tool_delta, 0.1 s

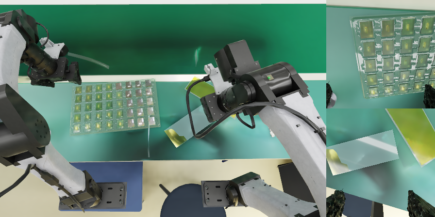R 158 529 210, -6 97 22, 94 -2 34, 63. L -317 587 321, 12 99 2, 99 -12 4, 94. Camera 722, 1 93 36, 100 -1 0

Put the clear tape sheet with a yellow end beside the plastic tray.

R496472529499494495494 L517490533492489501500
